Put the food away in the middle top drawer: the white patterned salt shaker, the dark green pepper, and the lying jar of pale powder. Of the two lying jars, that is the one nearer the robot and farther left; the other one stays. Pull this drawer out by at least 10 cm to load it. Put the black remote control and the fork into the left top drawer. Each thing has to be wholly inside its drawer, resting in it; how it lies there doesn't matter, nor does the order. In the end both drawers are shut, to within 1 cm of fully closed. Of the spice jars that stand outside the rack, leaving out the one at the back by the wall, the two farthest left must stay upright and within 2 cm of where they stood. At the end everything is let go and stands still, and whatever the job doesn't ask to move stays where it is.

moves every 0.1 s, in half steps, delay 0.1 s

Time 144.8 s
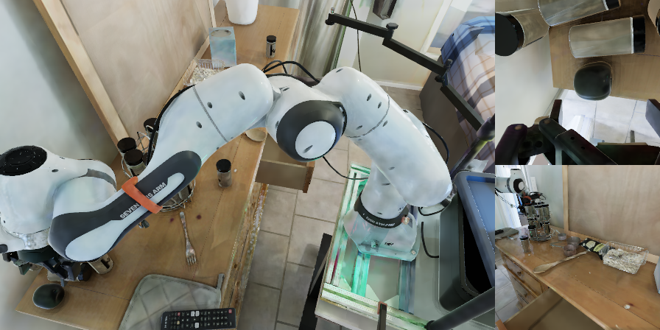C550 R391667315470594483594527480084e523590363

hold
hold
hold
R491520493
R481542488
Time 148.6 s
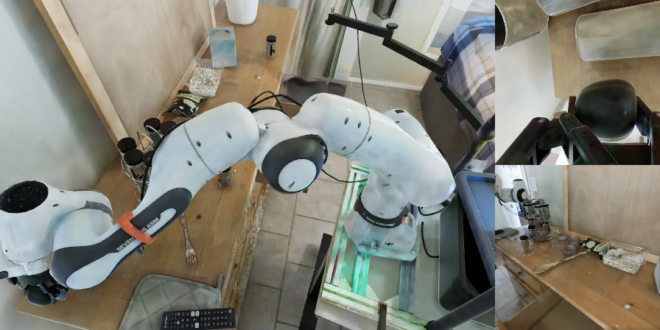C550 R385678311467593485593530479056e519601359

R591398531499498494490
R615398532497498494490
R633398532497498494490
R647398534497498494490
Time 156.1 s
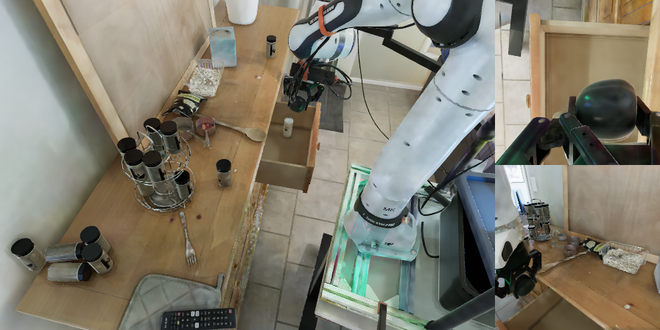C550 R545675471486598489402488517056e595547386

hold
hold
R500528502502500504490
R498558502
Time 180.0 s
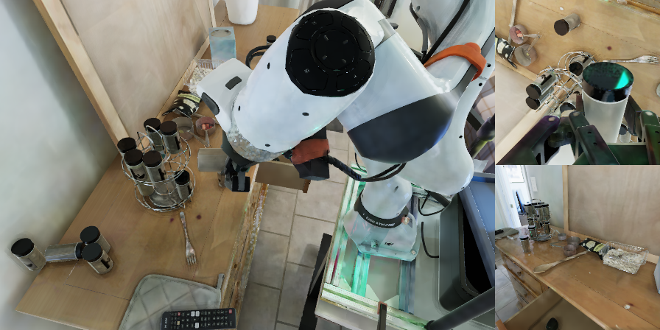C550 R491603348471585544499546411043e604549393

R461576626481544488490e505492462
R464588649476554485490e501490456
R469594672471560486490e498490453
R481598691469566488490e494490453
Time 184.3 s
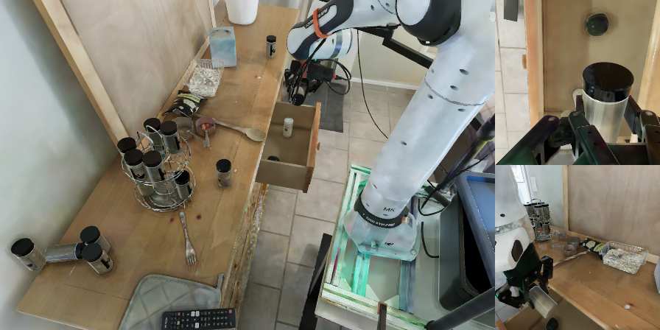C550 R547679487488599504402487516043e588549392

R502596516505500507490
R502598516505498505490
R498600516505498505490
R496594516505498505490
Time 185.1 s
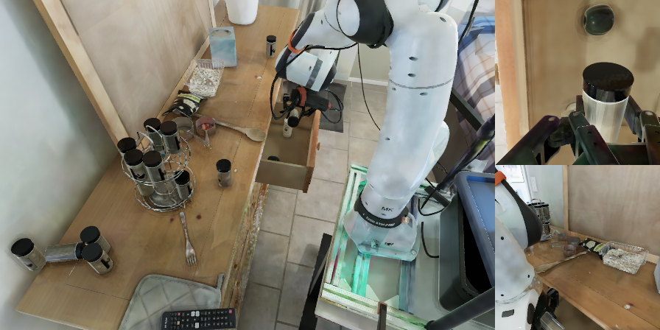C550 R546707489478597506404477516043e569559409

R485590520505498507490
R485582520505498505490
R483586520505498505490
R481588520505500505490
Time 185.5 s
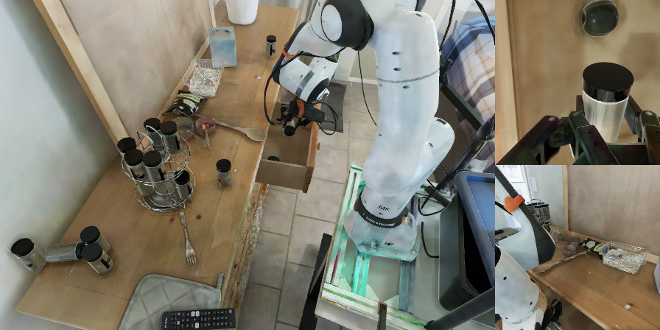C550 R543721490473596507405472515043e565568419

R481580520505500505490
R479582520
R473584521
R478568519505500495490
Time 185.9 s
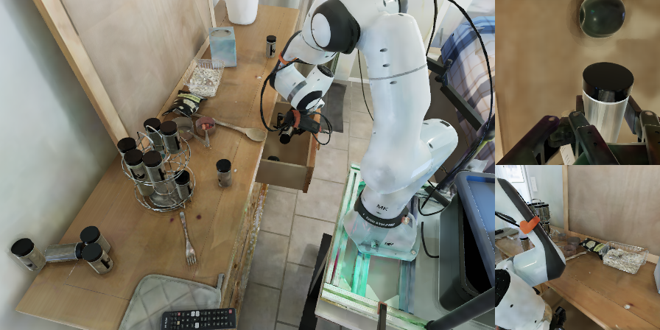C550 R539733491470595507406469515043e562576427

R478564519503500494490
R478560519503500492490
R482554518503500494490
R484548516503500494490
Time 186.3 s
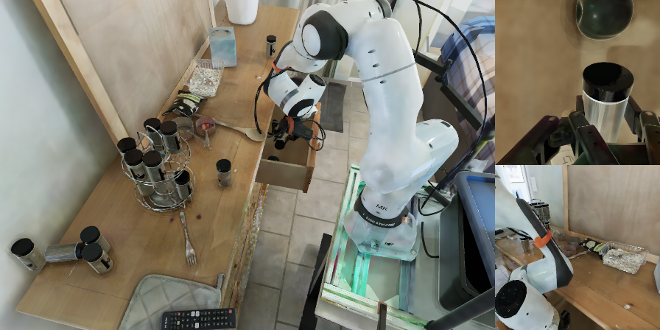C550 R534742492471595506406470515043e558584432

R488540515503500494490
R492532513505500493490
R497518512505502495490
R501508508505502495490
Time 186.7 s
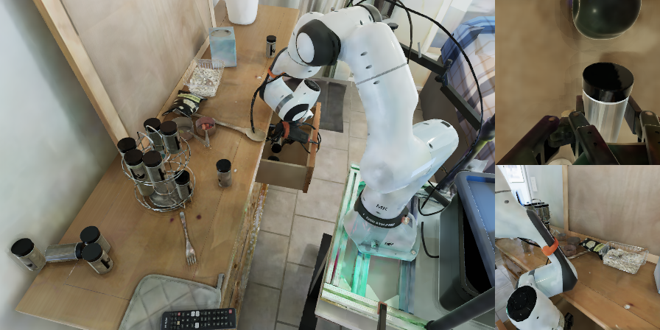C550 R532747493471596506406471515043e557588434

R505500507505500495516
R505498505503500494516
R506498503503500494516
R508500501503500494510
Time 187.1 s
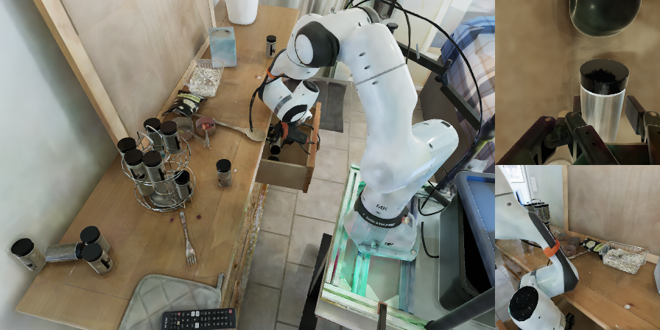C550 R532747494472596507406471515057e556589434

R506500499
R504500498
R502500496
R504500497
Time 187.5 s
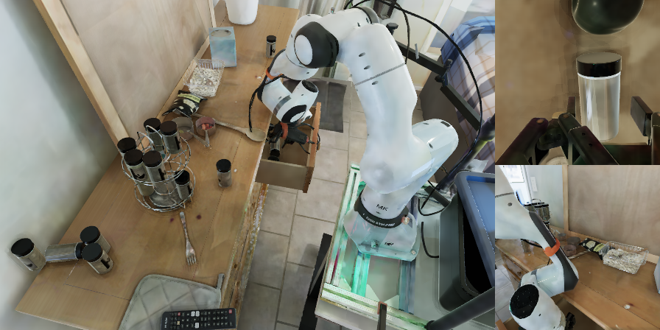C550 R532747494473596508405472514058e556590434

R504500498
R506498499
R504498498
hold
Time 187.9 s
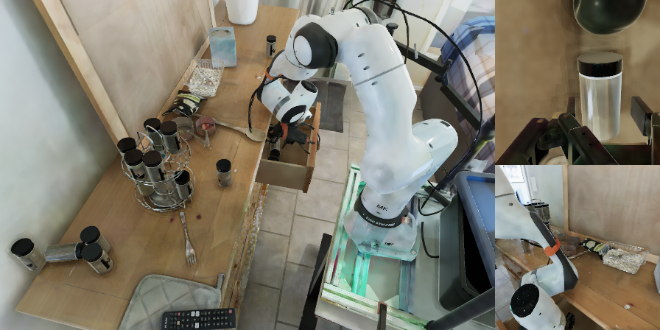C550 R533748495474596509405473514058e555590434

R511474493
R521448490500500504500
R532424488
R536404484499498506500
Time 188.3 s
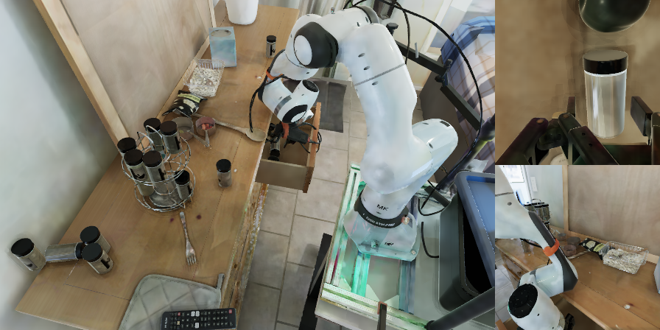C550 R536745495475596509405474516058e556587432

R535388480499496506495
R533380476497496506495
R530372471496496503483
R526366467494496499487
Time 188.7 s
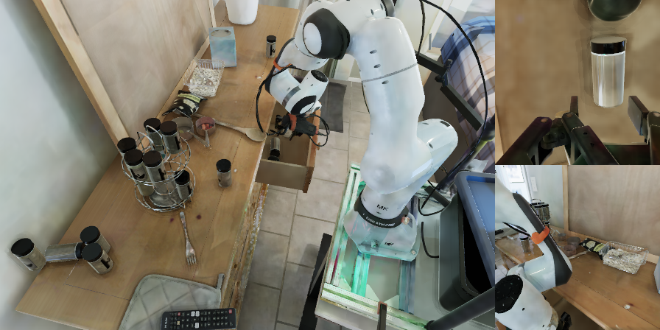C550 R542732496476596511405474516051e561577426

R522360464492496497473
R521356462491496493483
R525366459493490493471
R533380458495486493481
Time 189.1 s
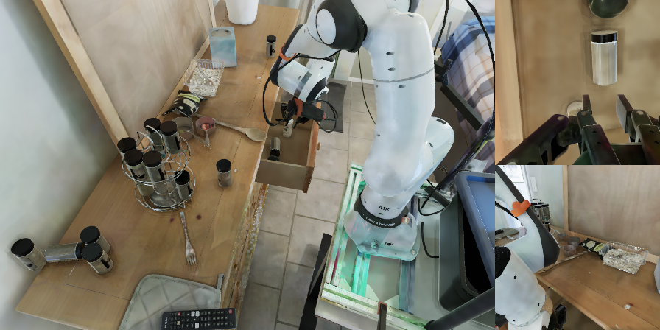C550 R546714495481598509403480515021e565565416

R542412457497478496483
R545440461496472498493
R543460465496472500494
R538474472498472500500
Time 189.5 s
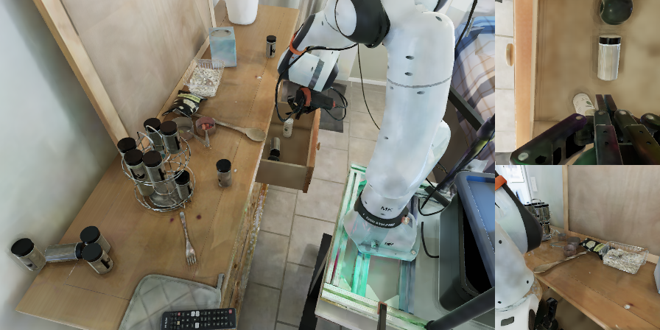C550 R553704491483598507402483506004e571558408

R531482480498472500500
R524484483500474500500
R522486487500474502490
R522484489500476502496
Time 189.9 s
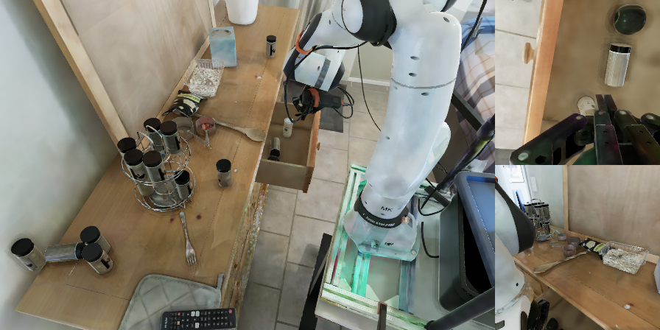C550 R556704489484599506401484496003e573556406

R524482489500476502497
R521482490500478502500
R515482492500482504500
R509482493500488504500
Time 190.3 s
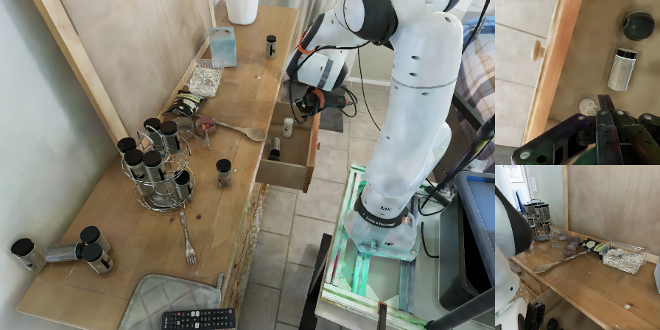C550 R559704489485599506402485489000e574556406

R507482493498490504500
R503482494498492504500
R503482494498492504500
R503482494498492504500
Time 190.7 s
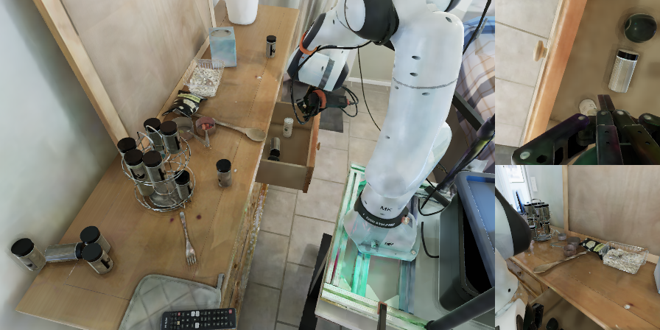C550 R559704488484599505402485488000e575555406

R502482496500492504500
R502486496500494504500
R500492496
R498500498
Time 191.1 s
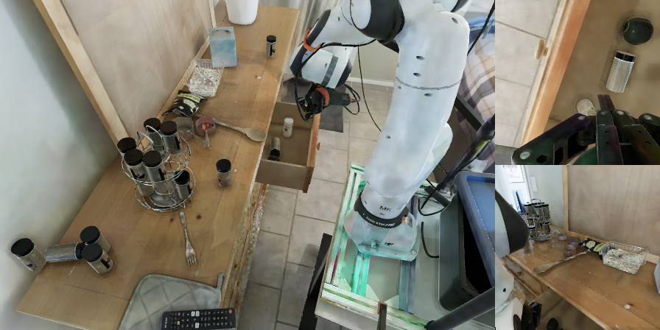C550 R560701488482598504403483485000e577555405

R496504498
R496506500
R498506502
R502504504
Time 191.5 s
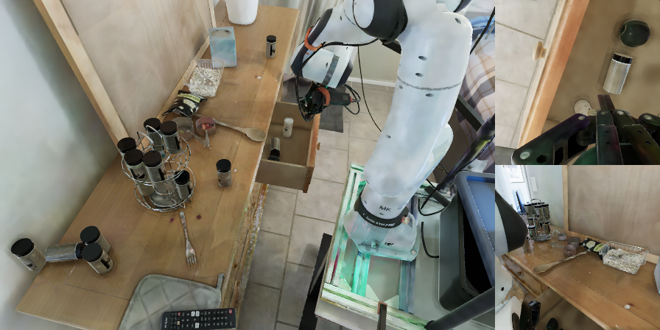C550 R559701487482598504403483484000e578554405

R503504504
R503504504
R502504504
R502504504
R502504504
R529510514500498498500
R558516523502494496500
R573518529502490496500
R584518534502488496500
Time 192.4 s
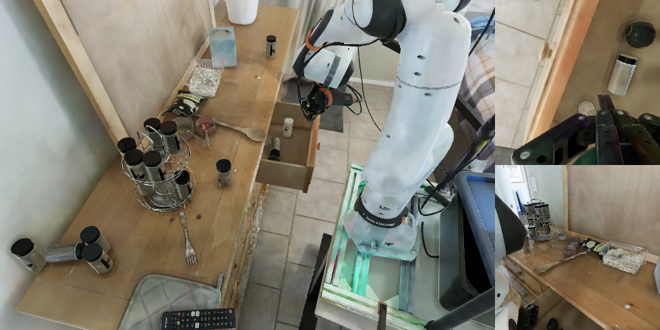C550 R565703488483598504403484483000e578555406

R588518539502486496500
R578518536500486496500
R578520536500486498500
R578524536500486498500
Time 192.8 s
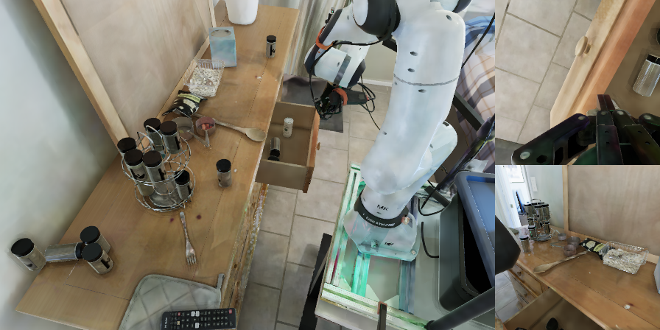C550 R580705493486599505404487476000e580557412

R565522532500488500500
R553534529500488500500
R539546529500490500500
R513566524500492502500
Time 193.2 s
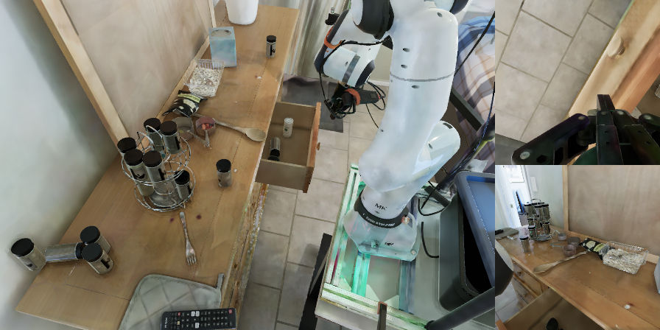C550 R590709496488599504405489471000e581560417

R491584521
R479594520
R475600521
R475580523
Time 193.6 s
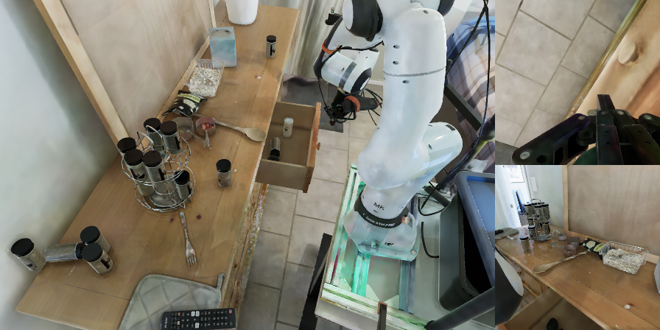C550 R588720496486599502406487469000e579566424

R475562525504496500500
R473534527506494501500
R473516527506492503500
R471504525506492503500
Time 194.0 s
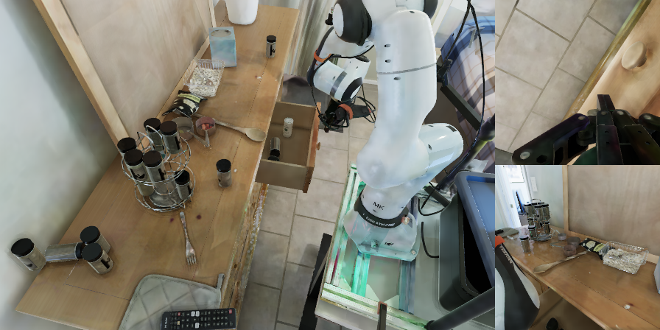C550 R584728498486599501407487466000e576572430

R469500522506492503500
R468500518506492503500
R466502516506490503500
R458504517505482507500
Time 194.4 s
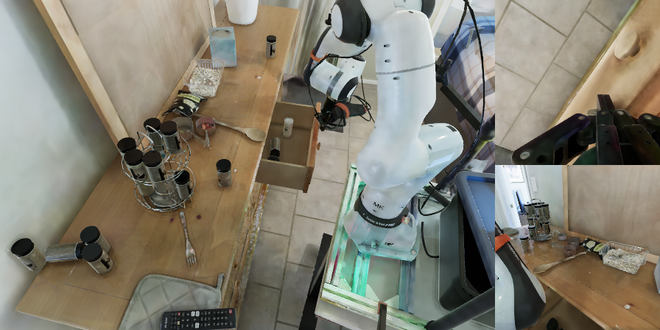C550 R581727499485599502408487463000e576572430

R445506520505474509500
R425508523507464513500
R409508523508458517500
R400510524508454521500
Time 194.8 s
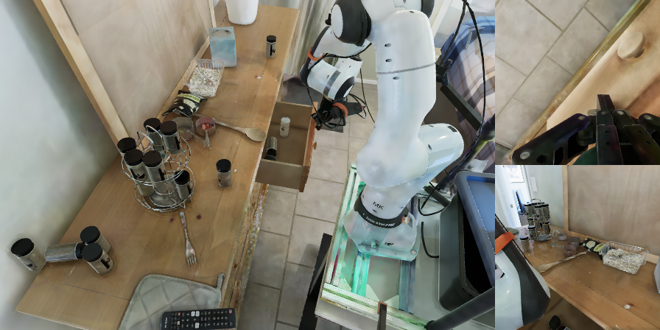C550 R575728501482598502415486449000e576573431

R396512524507452525500
R394514523509452527500
R396514524511452529500
R397516522510454531500
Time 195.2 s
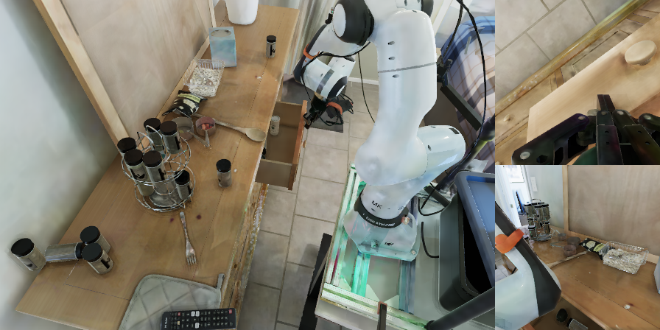C550 R561729504471596501435481427000e579576434

R397516522512454534500
R392518523512456534500
R390518523514460536500
R384520524514464538500
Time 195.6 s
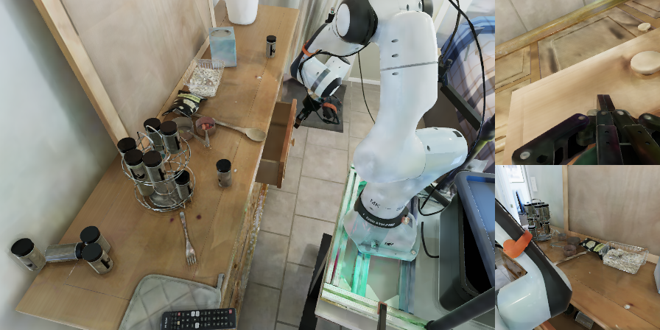C550 R551730506460592499453479414000e581579437

R380522524513466540500
R382522524511470540500
R390522525509476539500
R407520521508482533500
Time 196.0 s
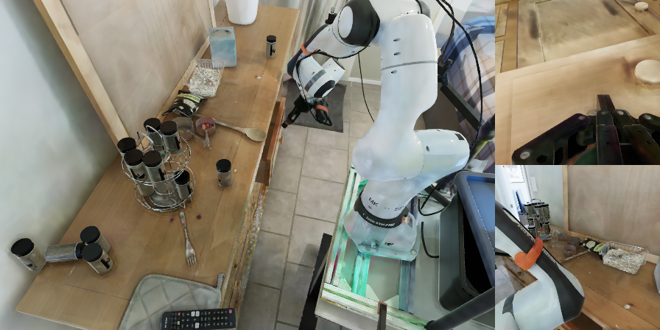C550 R538732509446584496471478407000e584585442

R419518520505490529500
R429516518503496525500
R436512514501498522500
R446508512502500518500
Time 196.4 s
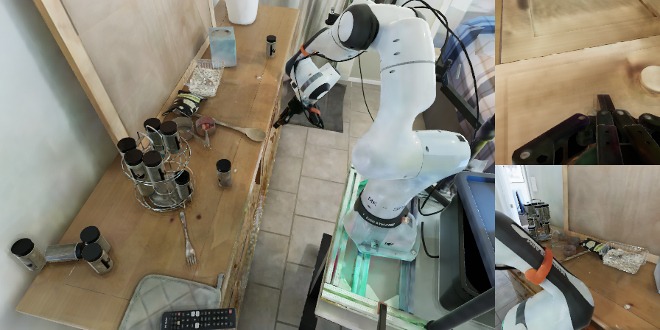C550 R529735511438578495478477405000e586591445

R452506510500502518500
R457506509500502516500
R457504509498502516500
R461504507498502514500
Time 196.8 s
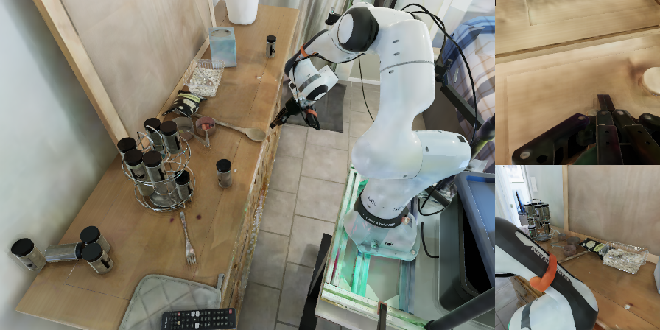C550 R527735512435576495479476405000e586593446

R461504507498502514500
R459504507498502514500
R461504505501502512500
R465504504501502510500
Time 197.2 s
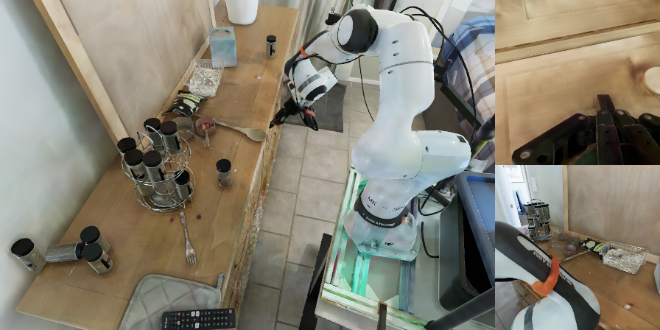C550 R524736512433574495479475406000e587594447

R469504502501502510500
R473502503501502508500
R476502501501502508500
R478502501499502508500
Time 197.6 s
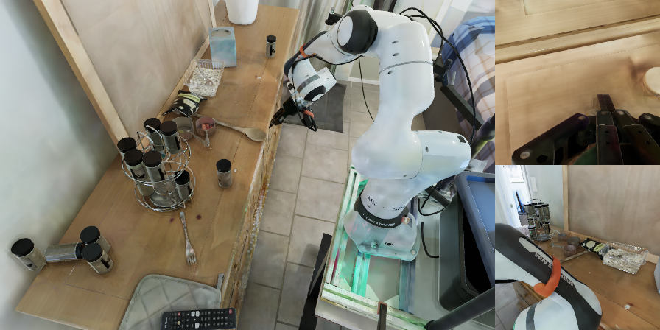C550 R523736512432574495479475406000e587595447

R478502501499502508500
R480502502499500506500
R484502500
R490502499
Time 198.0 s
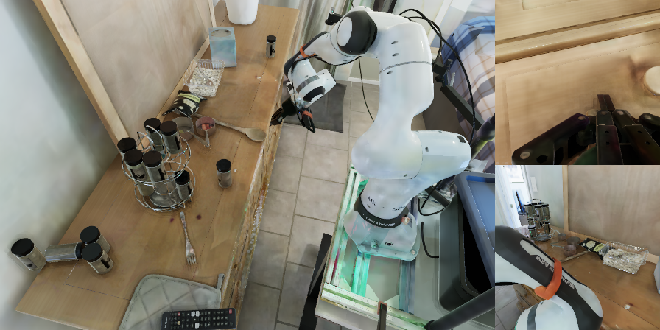C550 R521736513430572496479474406000e587596448

R494502499
R494500499
R494500499
R494500499
R494500499
R494500499
R494500499
R494500499
R494500499
R494500499
R515498494
R535494490
R560476483
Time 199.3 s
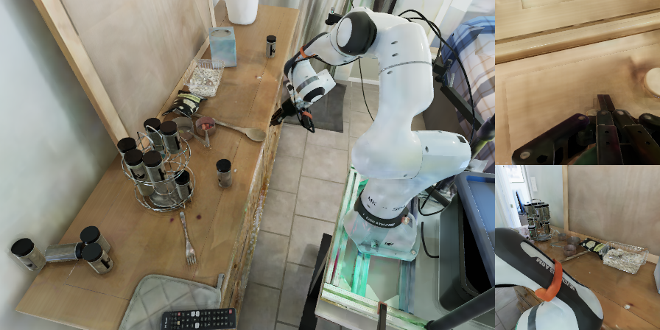C550 R521736513430571495480474406000e587596448

R585456476500500496500
R591420465502498480514
R587382450504496466510
R572350436504494452518
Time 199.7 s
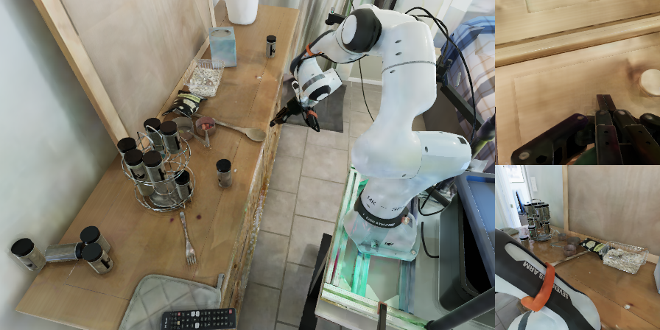C550 R528731513430572497479475405012e588590444

R556378438501494456508
R554374434504496450507
R561374431504498446510
R571366430505498440510
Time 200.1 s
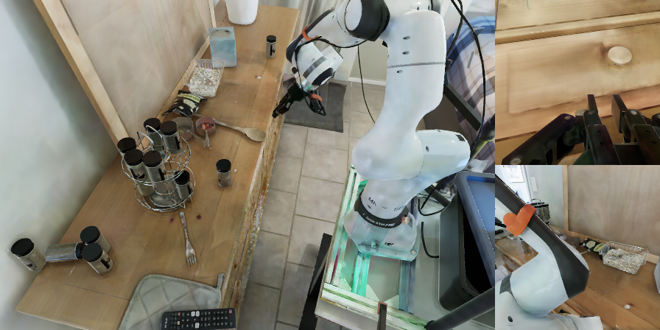C550 R530710506447584494480480404026e583571430

R571350432507500438518
R563384447508502453510
R559380445509502455508
R564378441510502453510
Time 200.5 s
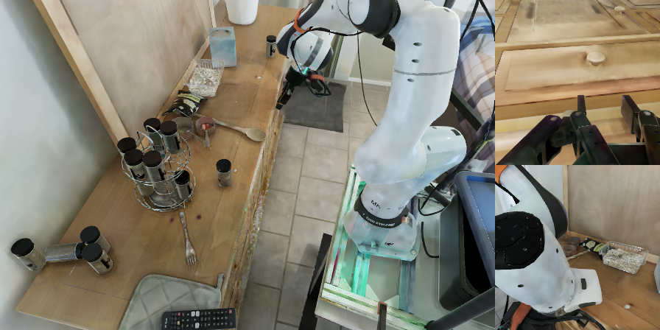C550 R533694501465593495480487403040e580560416

R568366440508502447510
R562348437508502447518
R558338437510500447509
R552380450511502461509
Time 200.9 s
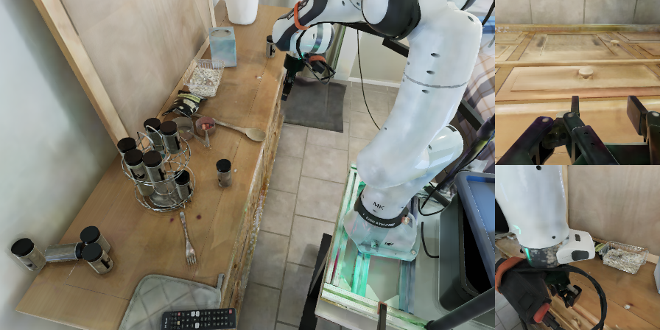C550 R537673494491600497482495402060e583552401

R546426467509506477500
R545470481506506487500
R545496491505506491500
R541504495505506491500
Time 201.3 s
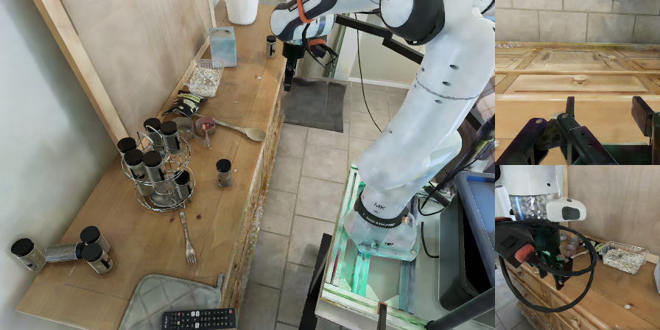C550 R539667491496600498481497402060e585549394

R535500496505506493500
R524496499505504495500
R512490499506502497500
R504490500
